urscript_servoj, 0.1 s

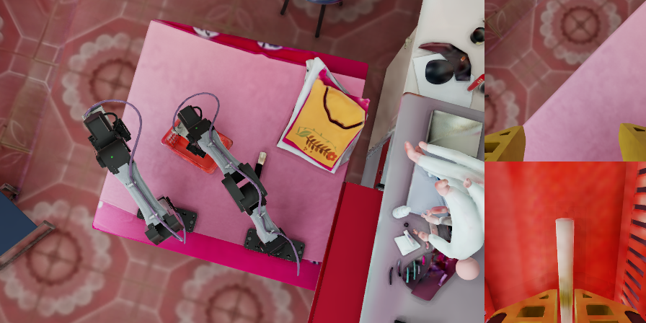R joints 51 122 94 -59 -3 -22, 259 139 41, 0 8 -100, 95 -30 -2, 6. L joints 48 69 86 -75 0 0, 179 390 286, 36 40 -85, 75 -66 0, 54. Camera -100 -104 1957, 18 5 -98, 27 -96 0
servoj([0.8852, 2.1217, 1.6390, -1.0222, -0.0462, -0.3821]) # right
rq_move(238) # right
servoj([0.8448, 1.2036, 1.4941, -1.3006, -0.0011, -0.0022]) # left
rq_move(106) # left

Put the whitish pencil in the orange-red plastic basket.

servoj([0.8915, 2.1515, 1.6345, -1.0076, -0.0236, -0.3688]) # right
rq_move(251) # right
rq_move(105) # left
